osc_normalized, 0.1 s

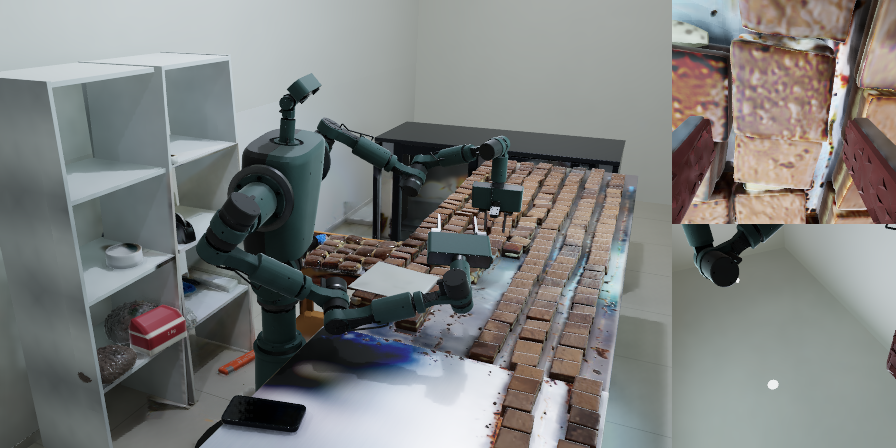R 548 0 244, -11 92 38, -99 -14 5, 81. L 659 397 92, 1 9 -100, -99 14 0, 48. Base. Camera 589 -1576 800, -21 92 -34, 97 22 0

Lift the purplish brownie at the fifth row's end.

[0.000, 0.000, 0.000, 0.000, 0.000, 0.000, -0.85, 0.000, 0.000, 0.000, 0.000, 0.000, 0.000, -0.10, 0.021, 0.004, -0.016]
